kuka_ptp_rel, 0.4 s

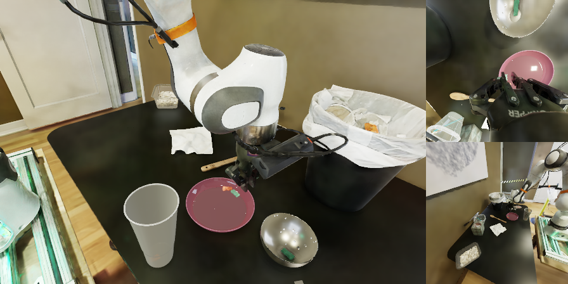R joints -53 31 23 -131 -22 163 -96, 490 -232 80, 12 3 -99, -99 12 -11, 23. Camera 127 -486 497, 56 62 -56, 76 -65 5

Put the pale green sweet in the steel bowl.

PTP_REL {A1 5.44, A2 1.09, A3 -3.46, A4 -1.48, A5 -2.15, A6 4.58, A7 3.83}
GRIP(22.5)
